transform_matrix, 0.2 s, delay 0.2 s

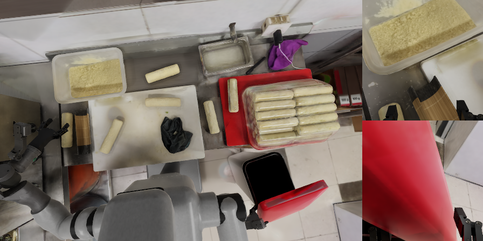R -249 -517 -75, 5 -93 -37, -92 -19 34, 72. L 359 434 184, 74 -30 -60, -37 -93 1, 72. Camera 246 -100 952, 9 -1 -100, -11 -99 0
right matrix: 0.386 -0.921 0.054 -0.249 -0.318 -0.188 -0.929 -0.517 0.866 0.341 -0.366 -0.075; gripper: 0.072
left matrix: 0.561 -0.372 0.739 0.359 -0.215 -0.928 -0.304 0.434 0.800 0.012 -0.601 0.184; gripper: 0.072

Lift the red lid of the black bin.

right matrix: 0.254 -0.967 -0.025 -0.309 -0.332 -0.063 -0.941 -0.525 0.908 0.247 -0.337 -0.045
